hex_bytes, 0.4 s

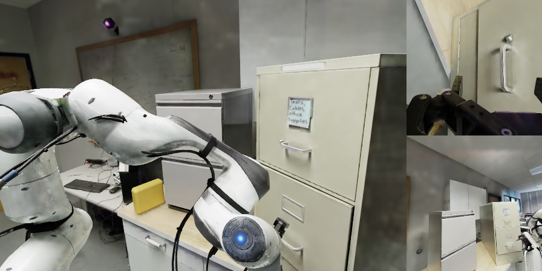R 171 468 551, 35 63 69, 65 -70 31, 83. Camera 738, -1 24 97, 100 5 0

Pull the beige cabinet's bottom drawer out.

7928CDA2A7F77F97FBA44
